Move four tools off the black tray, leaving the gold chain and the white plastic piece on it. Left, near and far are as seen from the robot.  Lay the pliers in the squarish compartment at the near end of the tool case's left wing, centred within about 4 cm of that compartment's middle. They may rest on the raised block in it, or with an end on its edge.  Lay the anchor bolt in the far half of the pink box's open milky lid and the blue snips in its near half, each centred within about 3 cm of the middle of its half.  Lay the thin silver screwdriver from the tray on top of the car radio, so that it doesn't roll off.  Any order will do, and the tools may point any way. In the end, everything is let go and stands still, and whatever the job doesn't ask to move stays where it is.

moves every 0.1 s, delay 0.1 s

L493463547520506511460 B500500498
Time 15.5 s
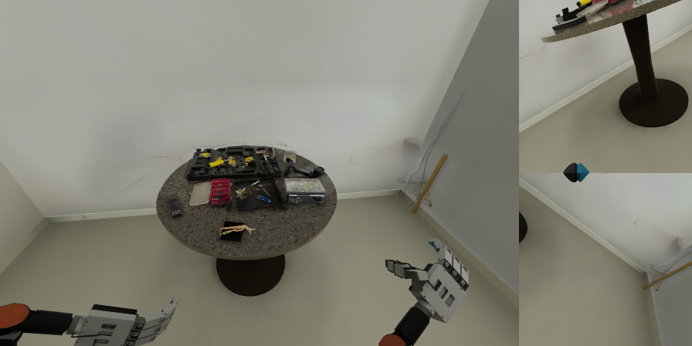C534 R627667360489571570401497488142e621638258 L391694333473539588596506527144e376643249 E500534

L485426594539512523460
L489405596543513526476
L496394586543513526470
L503385570543512527500
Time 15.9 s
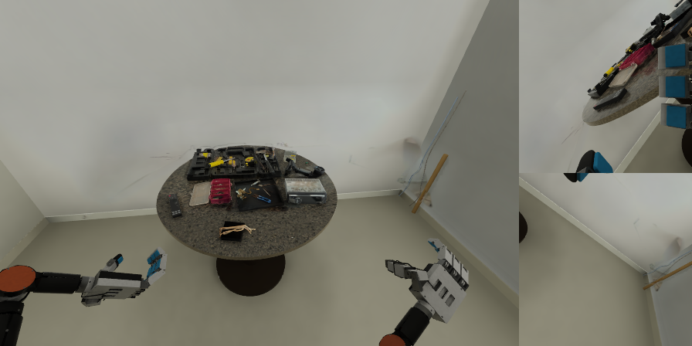C534 R627667360489571570401497488142e621638258 L387661369487479597595526518068e371639261 E500534

L509378558543512529500
L516378539542512529500
L521376525542511530500
L527378508542510531500
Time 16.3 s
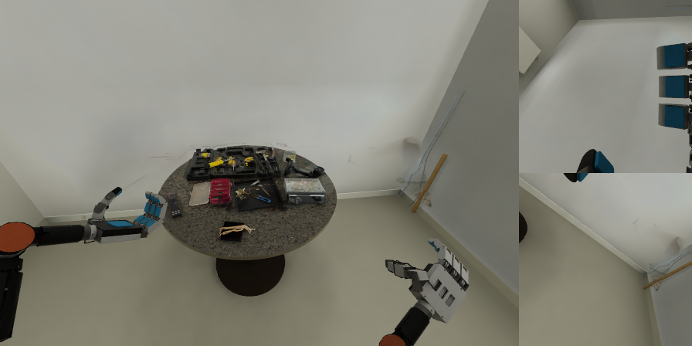C534 R627667360489571570401497488142e621638258 L393608391527426561581552528068e366630276 E500534

L532382495542509532500
L547434489532511530500
L560480485522513528500
L561501480519514529500
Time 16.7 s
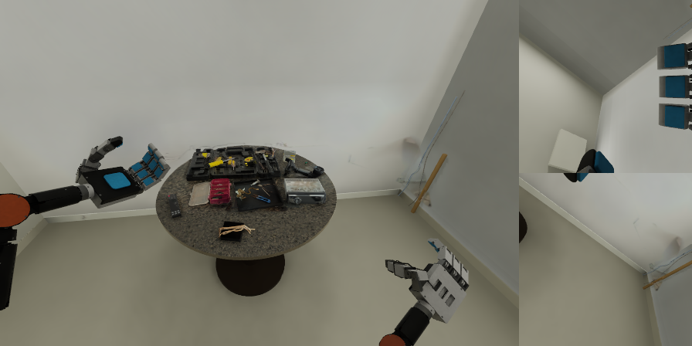C534 R627667360489571570401497488142e621638258 L411571388570429510559565548068e362622285 E500534

L559506476521514529500
L554514473521513528500
L551521471521513529500e488491500
L543527469521513528500e484490499
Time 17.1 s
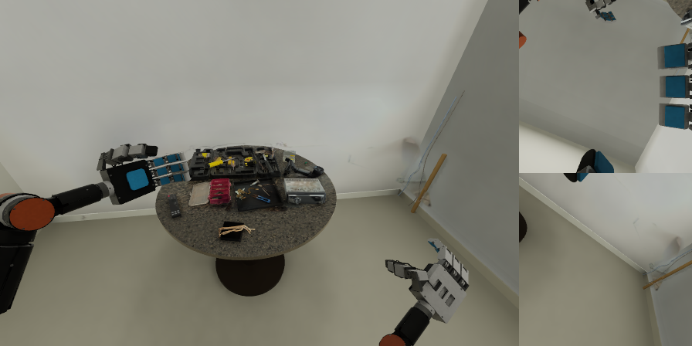C534 R627667360489571570401497488142e621638258 L436575377592470475539569561068e360619286 E500534

L538532468521513528500
L531537467521513527500
L525540466522513527500
L517544468521513526500
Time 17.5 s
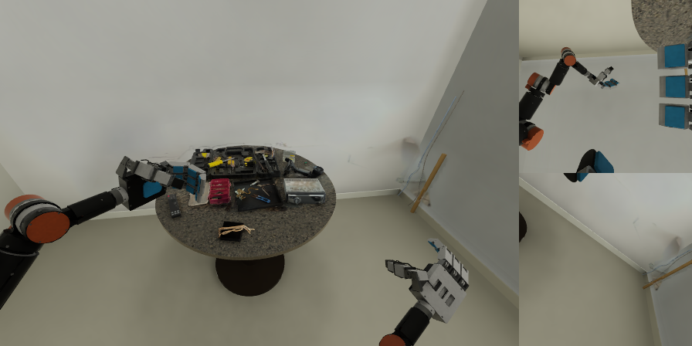C534 R627667360489571570401497488142e621638258 L452590363586524455524559577069e353615285 E500534

L512545468522514526500
L504546469522514525500
L498546469522514524500
L492547470521513523500
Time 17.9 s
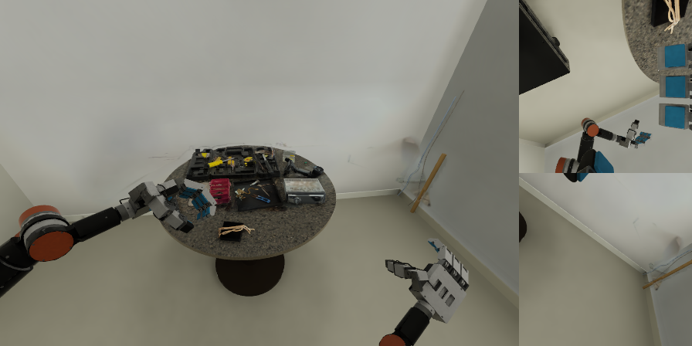C534 R627667360489571570401497488142e621638258 L456610349556571457522537590069e345608283 E500534

L488545471521514522500
L483544472521515521500e474435510
L479541474521515520500e480437511
L471541472524516521500e485456501
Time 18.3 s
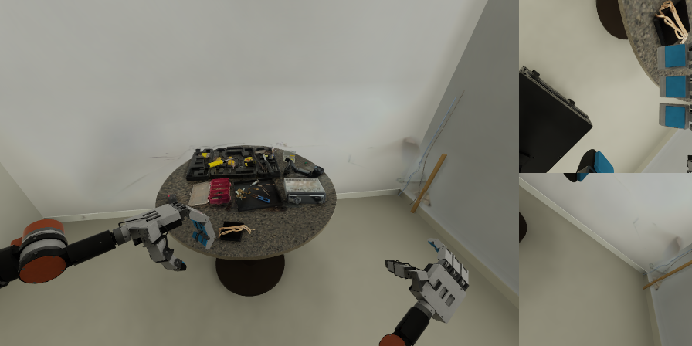C534 R627667360489571570401497488142e621638258 L451629336522595477534515593069e335591284 E500534

L471535474523516518500
L484519485511509510500
L497504496
Le499504498
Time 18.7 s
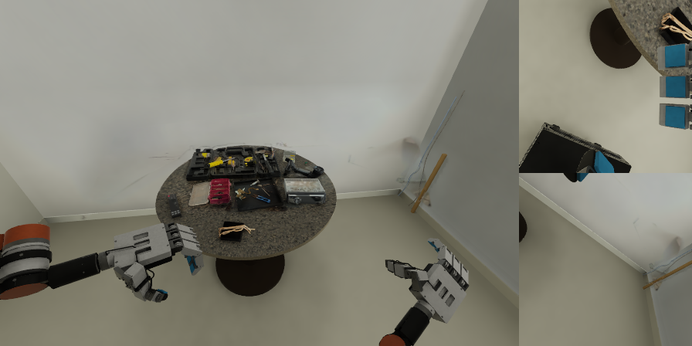C534 R626667360489571570401497488142e621638258 L442641328499600499548501588069e330579284 E500534

hold
hold
hold
B505501498
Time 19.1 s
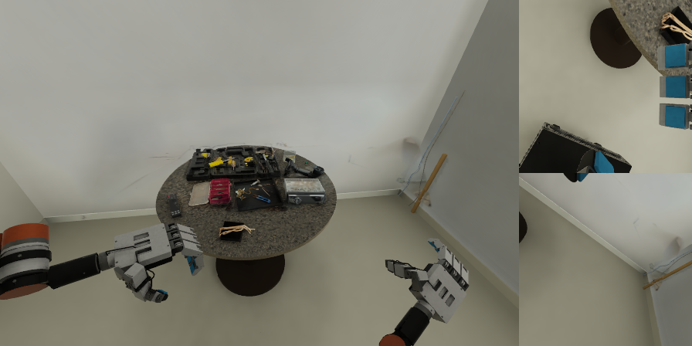C534 R627667360489571570401497488142e621638258 L442641328499600499548501588069e330580284 E500534

B510501495
B515502494
B519503493
B520503492
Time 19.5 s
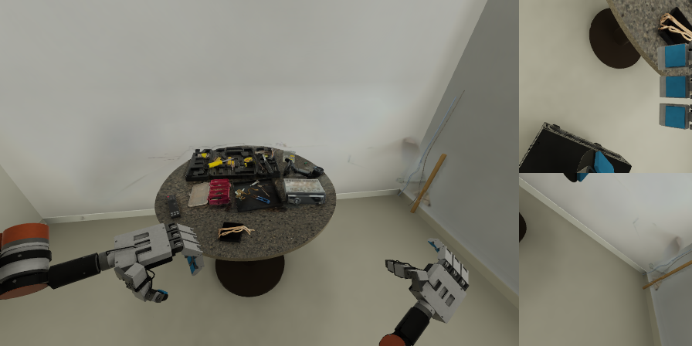C533 R632667363490571570401497489142e625638261 L447641333499600499549501587069e335580289 E500534

B521504491
B521504491
B521504491
B521504491
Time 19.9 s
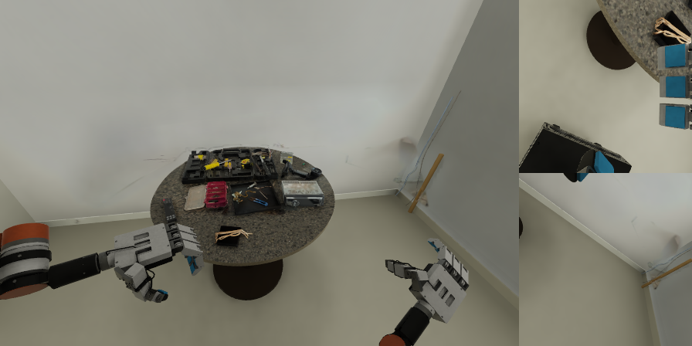C533 R628665359490571570401497489142e621636257 L443638330499600499549501587069e331577286 E500534

B521504491
B521505491
B521505491
B521505491
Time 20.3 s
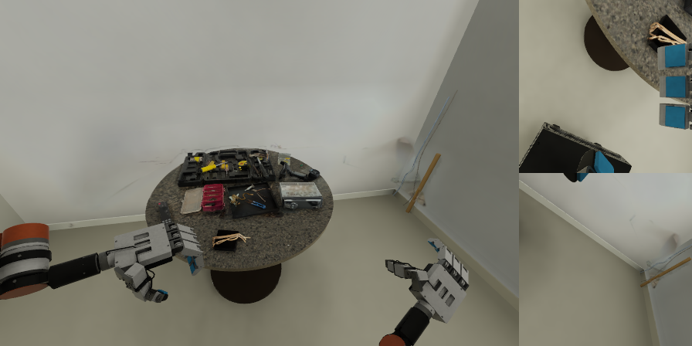C533 R627669358490571570401497489142e620640256 L442643329499600499550501587069e330582286 E500534

B521504492
B521504491
B521504491
B521504491
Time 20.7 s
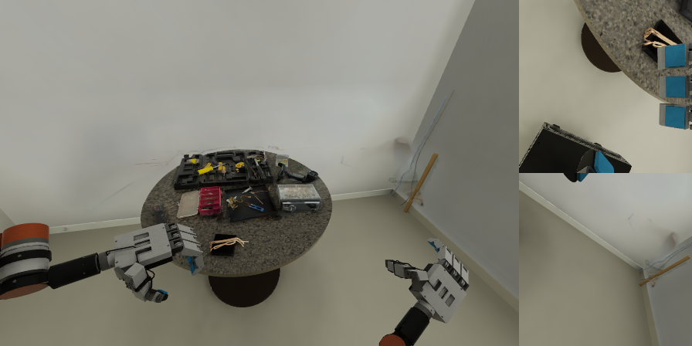C534 R627668358490571570401497489142e620639256 L442641329499600499549501587069e330580286 E500534

B521505491
B521505491
B521505491
B521504491
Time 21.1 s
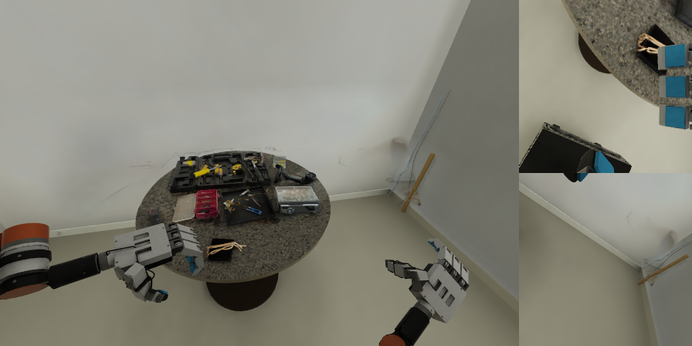C533 R626663359489571570401497488142e620633257 L441636328499600499548501588069e330575283 E500534

B521504491
B520504492
B520504492
B520505491
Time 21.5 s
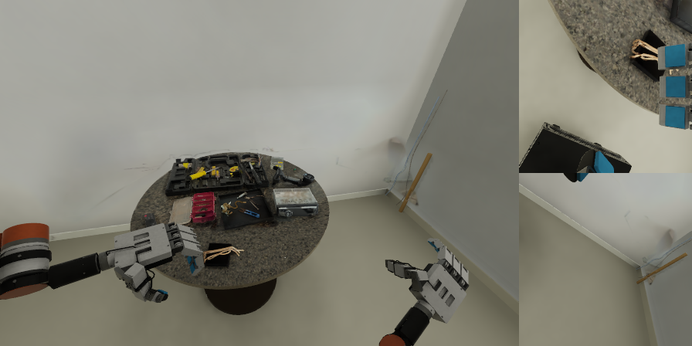C534 R627667360489571570401497488142e621638258 L442641329499600499548501588069e331580285 E500534

B521505491
B521505491
B521504491
B521504491
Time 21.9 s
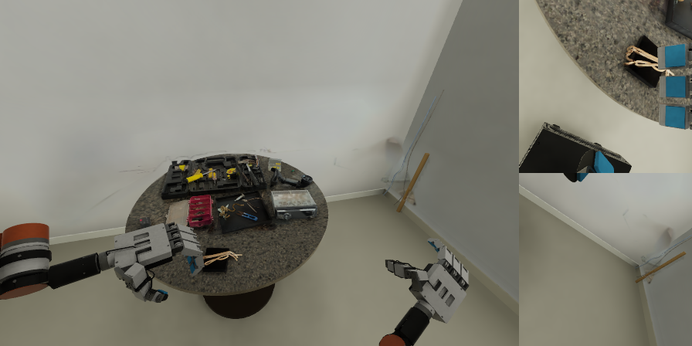C534 R628666359489571570401497488142e622637257 L443640329499600499549501587069e332579285 E500534

B521504491
B521504491
B521505491
B521505491
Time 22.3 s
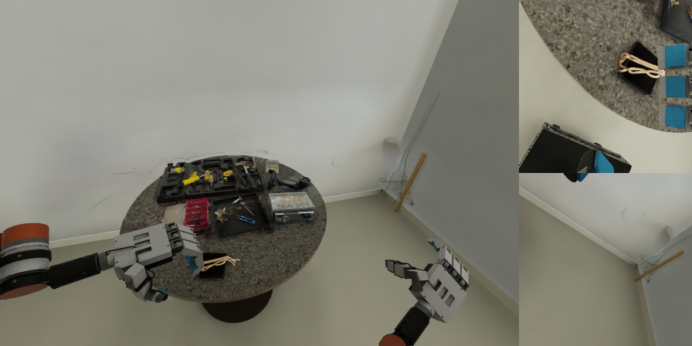C534 R630667360489571570401497488142e624638258 L445641328499600499548501588069e333580283 E500534

B521505491
B521505492
B520504492
B520504491
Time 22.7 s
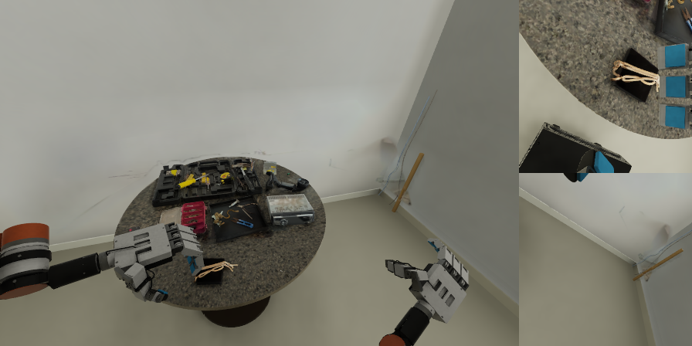C534 R627668359489571570401497488142e620639257 L442641328499600499549501587069e330580284 E500534

B520504491
B521504491
B521504491
B521504491
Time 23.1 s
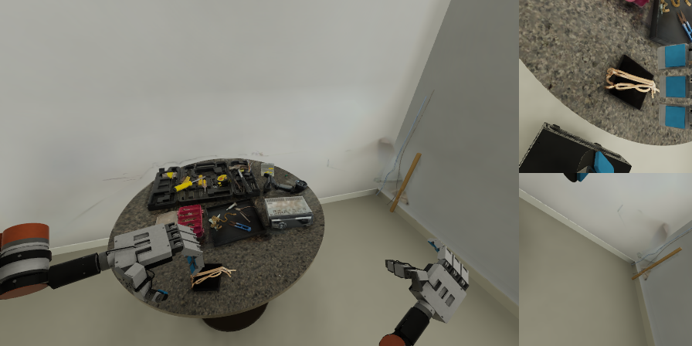C534 R626665358489571570401497487142e621636256 L441639326499600499548501588069e330578281 E500534

B521505491
B521504491
B521504491
B521504491
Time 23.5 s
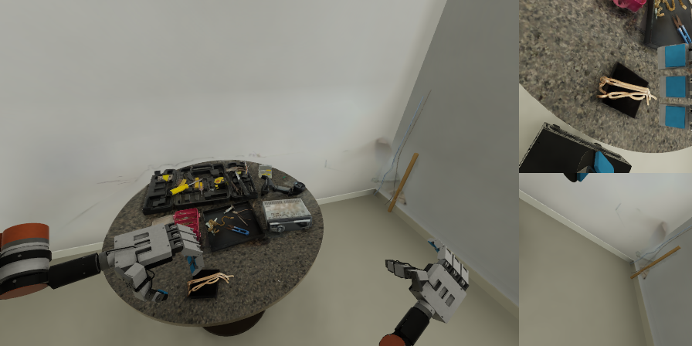C534 R629665359489571570401497488142e622636257 L444639329499600499549501587069e332578285 E500534

B521504491
B521504491
B520504491
B520504491
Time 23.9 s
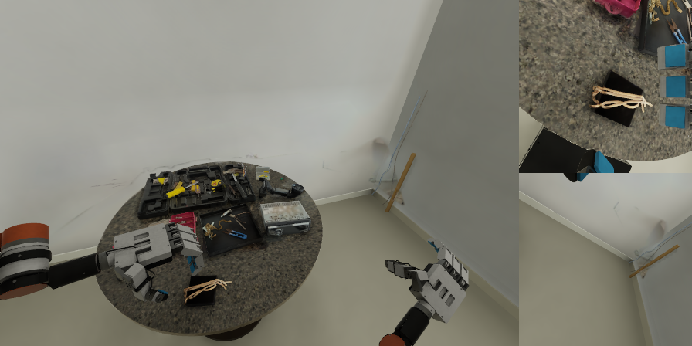C534 R627667360489571570401497488142e621638258 L442641329499600499548501587069e330580284 E500534

B520504492
B521504491
B521504491
B521504491
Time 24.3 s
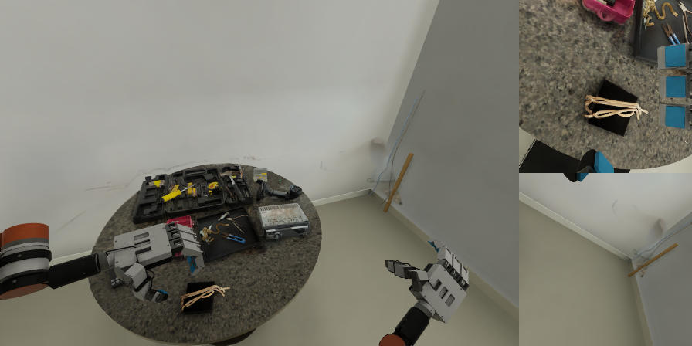C533 R626663356490571570401497489142e619634254 L441637326499600499549501587069e329576283 E500534

B521503491
B521503492
B521503491
B521503491
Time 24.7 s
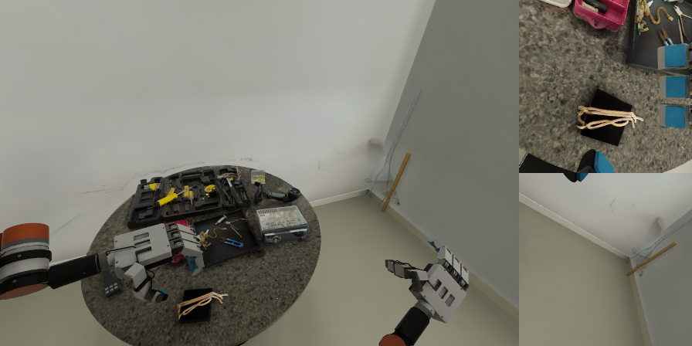C534 R626666358489571570401497488142e620637256 L441640326499600499548501588069e330579282 E500534

B521502491
B521502491
B521502491
B521502491
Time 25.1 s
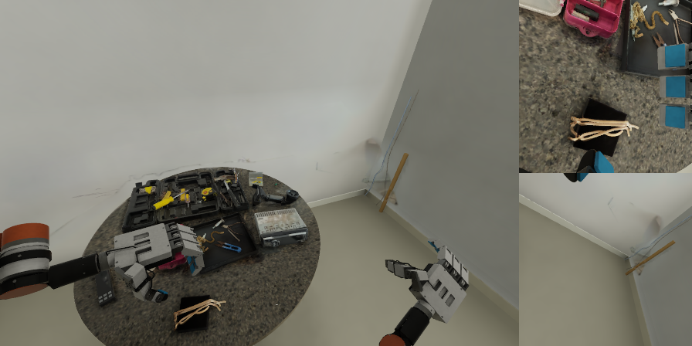C533 R627665361490571570401497489142e620636259 L442639331499600499549501587069e330578287 E500534

B521502491
B521501491
B521501492
B521501492
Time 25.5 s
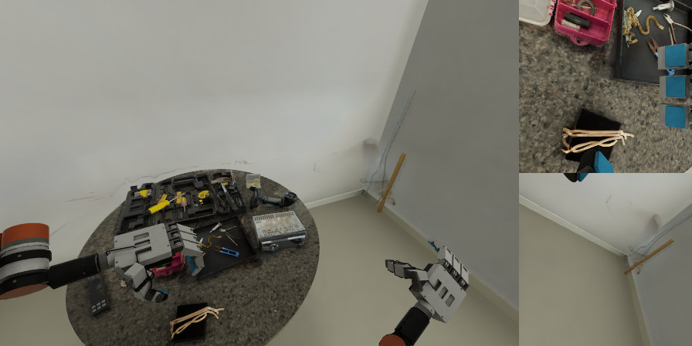C534 R626666354490571570401497489142e619637252 L441640324499600499549501587069e329579280 E500534

B521501491
B522502491
B522502491
B522502491
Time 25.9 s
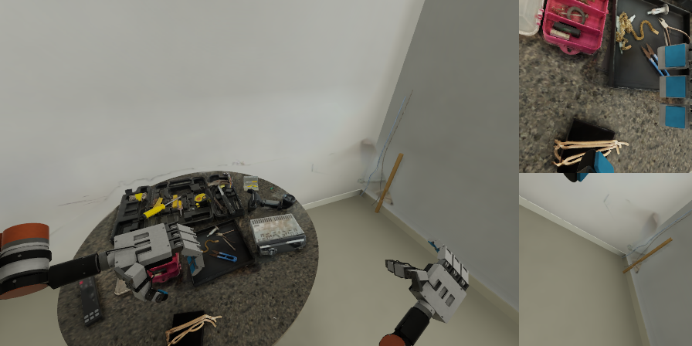C533 R626665359490571570401497489142e619636257 L441639329499600499549501587069e329578286 E500534

B522502491
B521501491
B521501491
B521501491
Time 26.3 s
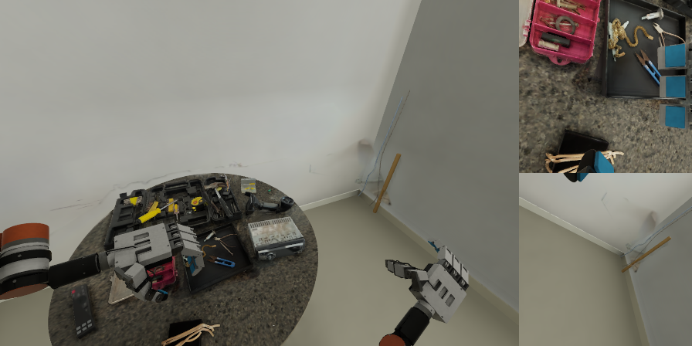C533 R625665360489571570401497488142e619636257 L441639329499600499549501587069e329578285 E500534

B521502491
B521502491
B521502491
B521502491
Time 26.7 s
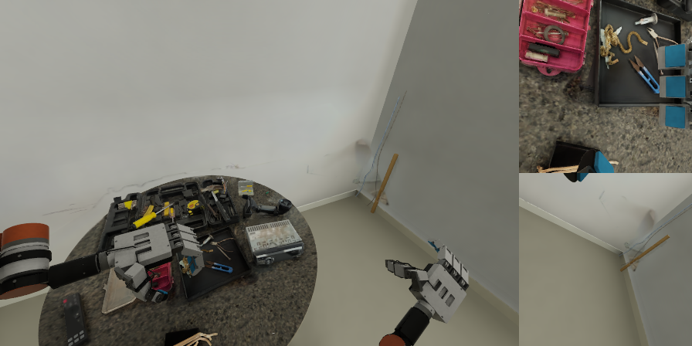C533 R628665362489571570401497488142e622636260 L443639331499600499548501587069e332578286 E500534

B521501491
B522501492
B522501492
B522502492
